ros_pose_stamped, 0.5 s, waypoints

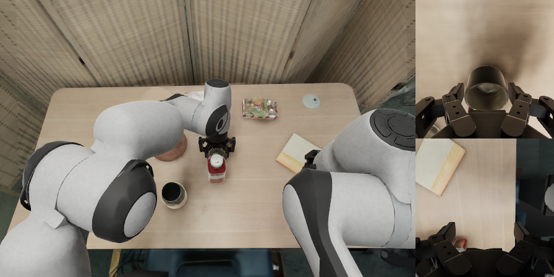R 323 -249 306, -1 0 -100, -100 1 1, 85. L 509 -19 27, -35 -1 -94, 4 -100 0, 64. Camera 177 -23 901, 42 5 -91, 5 -100 -3
right_pose: {position: {x: 0.3228, y: -0.2491, z: 0.3056}, orientation: {x: 0.704, y: -0.710, z: -0.003, w: 0.005}}
right_gripper: {position: 0.0850}
left_pose: {position: {x: 0.5088, y: -0.0187, z: 0.0272}, orientation: {x: 0.984, y: 0.018, z: -0.176, w: 0.004}}
left_gripper: {position: 0.0638}

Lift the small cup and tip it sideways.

left_pose: {position: {x: 0.5098, y: -0.0184, z: 0.0310}, orientation: {x: 0.984, y: 0.016, z: -0.176, w: 0.004}}
left_gripper: {position: 0.0128}
